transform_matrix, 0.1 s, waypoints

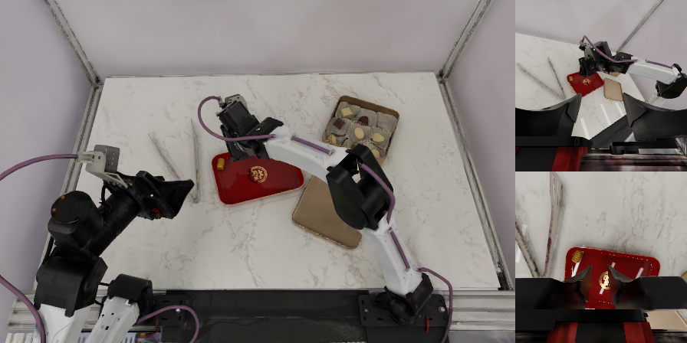R 413 80 71, 59 26 -76, 40 -92 0, 32. L 183 194 312, 85 -51 -13, -38 -78 50, 87. Camera -169 7 955, 50 3 -86, 0 -100 -3
right matrix: 0.701 0.400 0.591 0.413 0.303 -0.917 0.261 0.080 0.646 -0.004 -0.763 0.071; gripper: 0.032
left matrix: 0.356 -0.384 0.852 0.183 0.377 -0.775 -0.507 0.194 0.855 0.502 -0.131 0.312; gripper: 0.087

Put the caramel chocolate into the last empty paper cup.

right matrix: 0.723 0.183 0.666 0.416 0.128 -0.983 0.131 0.098 0.678 -0.010 -0.735 0.080
left matrix: 0.358 -0.386 0.850 0.182 0.380 -0.772 -0.510 0.193 0.853 0.506 -0.129 0.311
